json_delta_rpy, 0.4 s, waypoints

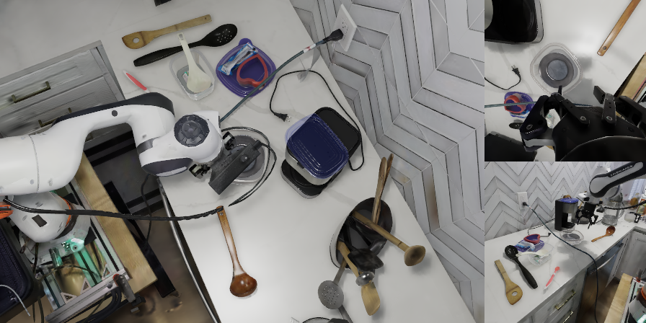R 476 -162 142, 16 4 -99, -97 -19 -16, 72. Camera 322 -525 1366, 16 25 -95, 84 -54 0

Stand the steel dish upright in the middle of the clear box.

{"arm": {"position": {"x": 5.0, "y": -3.8, "z": 6.3}, "rotation": {"roll": -2.7, "pitch": 9.1, "yaw": -1.6}, "grip": 1.00}}
